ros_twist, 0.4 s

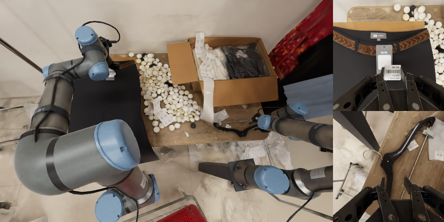R 282 -552 88, -8 20 -98, 94 35 0, 49. L 686 356 299, 17 -1 -99, -7 -100 0, 41. Camera 161 140 1032, 31 -10 -95, -14 -99 6

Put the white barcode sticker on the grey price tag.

right_twist: {linear: {x: 0.000, y: 0.001, z: -0.045}, angular: {x: 0.00, y: -0.01, z: 0.05}}
right_gripper: {position: 0.048}
left_twist: {linear: {x: 0.038, y: 0.041, z: -0.062}, angular: {x: 0.00, y: 0.00, z: -0.01}}
left_gripper: {position: 0.030}
